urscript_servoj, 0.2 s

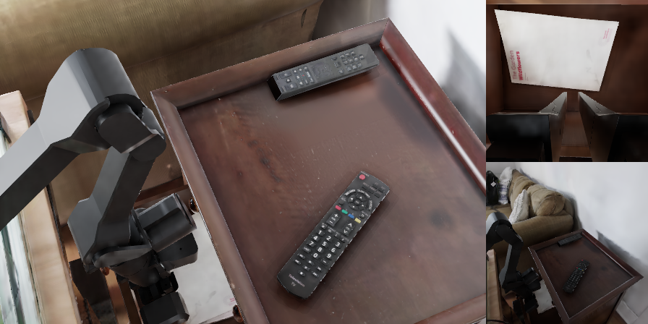R joints 7 144 27 42 0 4, 238 29 102, 26 3 -97, 5 -100 -2, 14. Camera 236 -339 1013, 18 50 -85, 94 -34 0
servoj([0.1219, 2.5103, 0.4755, 0.7303, 0.0033, 0.0754])
rq_move(213)

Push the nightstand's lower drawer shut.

servoj([0.1220, 2.4247, 0.4642, 0.5971, 0.0070, 0.0809])
rq_move(196)
